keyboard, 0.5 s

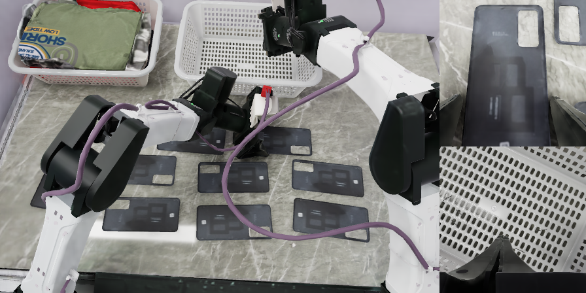R 114 577 573, -32 61 73, 92 1 39, 2. L 116 683 378, 91 40 -4, -5 2 -100, 85. Camera 702, 0 89 46, 100 0 0

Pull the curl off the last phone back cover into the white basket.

R> a1 f15 w1 k2 l1 z47 L> a69 r43 w1 k3 q11 j2
